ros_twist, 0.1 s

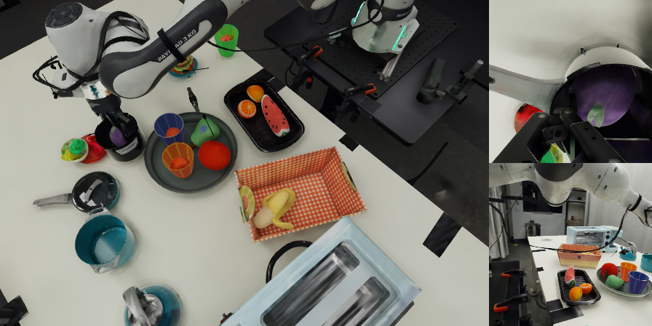R 769 -249 69, 7 3 -100, -19 98 2, 58. Camera 849 324 811, -31 -34 -89, -73 68 0

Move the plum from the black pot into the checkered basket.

twist: {linear: {x: 0.000, y: 0.000, z: 0.000}, angular: {x: 0.00, y: 0.00, z: 0.00}}
gripper: {position: 0.017}
